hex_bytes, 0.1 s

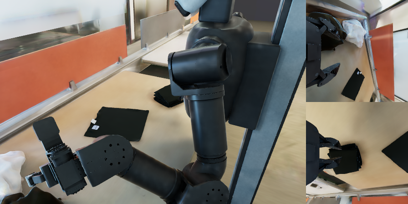R 161 665 1199, -31 80 51, -41 -60 69, 30. L -313 498 453, -53 59 61, 75 0 66, 92. Camera 730, 0 51 86, 100 0 0

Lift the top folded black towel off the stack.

8027EF817800800800AB3800800800800800800000
